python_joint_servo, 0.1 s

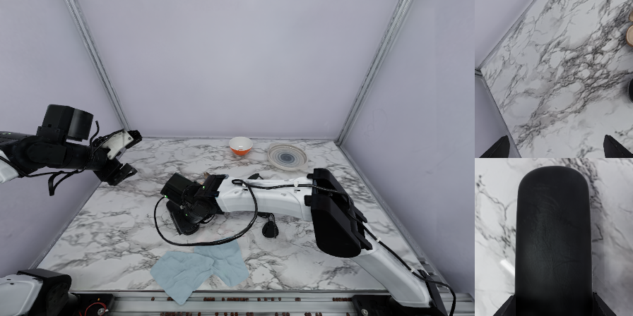R joints 70 144 123 -41 7 29, 230 155 36, 30 40 -87, 64 -76 -13, 60. L joints -10 65 55 -37 1 36, 319 337 202, 68 -13 -72, -57 -71 -41, 81. Camera -94 0 571, 77 -1 -64, 0 -100 1
right.servo_j([1.216, 2.511, 2.150, -0.711, 0.130, 0.511])
right.gripper.move(0.060)
left.servo_j([-0.179, 1.135, 0.953, -0.642, 0.013, 0.630])
left.gripper.move(0.081)

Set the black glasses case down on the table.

right.servo_j([1.212, 2.477, 2.168, -0.759, 0.126, 0.487])
right.gripper.move(0.054)
left.servo_j([-0.174, 1.130, 0.930, -0.637, 0.102, 0.659])
left.gripper.move(0.082)
